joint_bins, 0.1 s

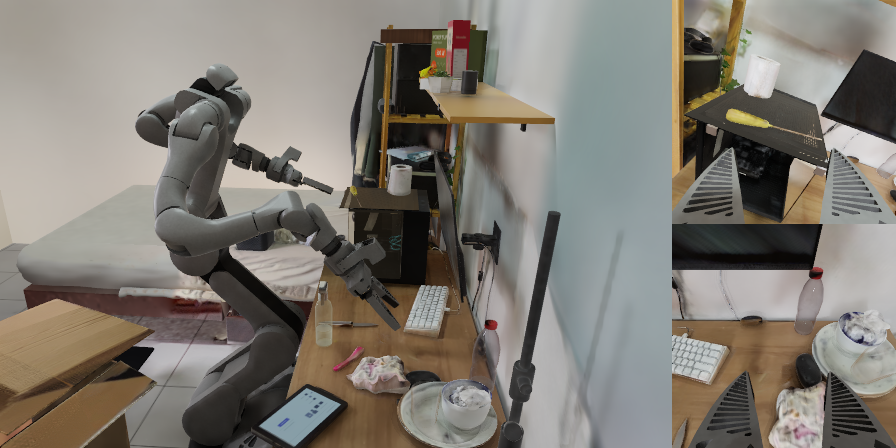R joints -81 -48 8 -120 77 -60 -33, 544 -346 177, 66 2 -75, 3 -100 0, 102. L joints 158 -18 -7 -165 -19 13 -16, 300 261 327, 93 1 -37, 14 -93 33, 119. Camera 522 -1544 862, -10 93 -34, 99 11 0

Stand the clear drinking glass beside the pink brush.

125 124 131 134 123 132 140 223 128 128 128 128 128 128 128 253
